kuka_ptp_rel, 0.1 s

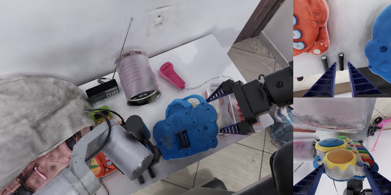R joints -76 -100 58 -143 -121 34 66, 263 -48 162, 15 69 -71, -98 21 0, 88. L joints 82 133 91 -134 108 67 24, 227 177 36, -9 -16 -98, 2 -99 16, 27. Camera 186 199 746, 33 -15 -93, -42 -91 0

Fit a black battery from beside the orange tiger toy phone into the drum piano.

R: GRIP(46.9)
L: PTP_REL {A1 0.14, A2 0.46, A3 -0.19, A4 0.24, A5 -0.13, A6 0.01, A7 -0.09}
L: GRIP(28.3)
